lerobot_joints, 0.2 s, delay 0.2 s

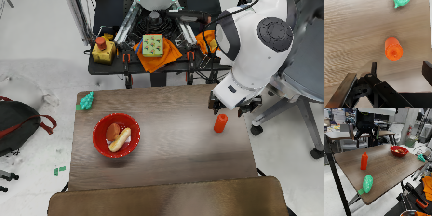R joints 25 29 -5 -108 3 136 26, 593 223 143, -1 -1 -100, 12 99 -1, 70. Camera 915 12 816, -45 1 -89, 1 100 1
{"j1.pos": 25.3, "j2.pos": 29.3, "j3.pos": -5.0, "j4.pos": -107.7, "j5.pos": 2.8, "j6.pos": 136.5, "j7.pos": 25.8, "grip.pos": 79}

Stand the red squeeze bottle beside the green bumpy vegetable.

{"j1.pos": 25.5, "j2.pos": 26.7, "j3.pos": -5.1, "j4.pos": -108.6, "j5.pos": 2.5, "j6.pos": 134.8, "j7.pos": 26.2, "grip.pos": 80}
